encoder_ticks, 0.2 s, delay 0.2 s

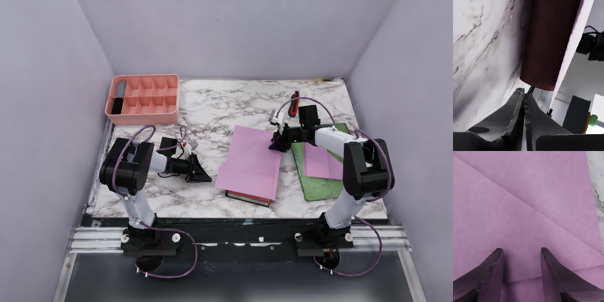R joints 9 99 56 -13 -44 -46, 359 -146 75, 28 76 -59, 93 -36 -1, 31. L joints -11 103 32 10 63 -33, 222 108 39, 5 -91 -41, 5 -41 91, 0. Camera -175 52 946, 49 -2 -87, -1 -100 1
2151,3175,2683,1903,1545,1527,31,1924,3220,2413,2160,2762,1673,0

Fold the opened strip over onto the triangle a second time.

2148,3195,2664,1887,1567,1524,30,1851,3218,2391,2275,2719,1563,0
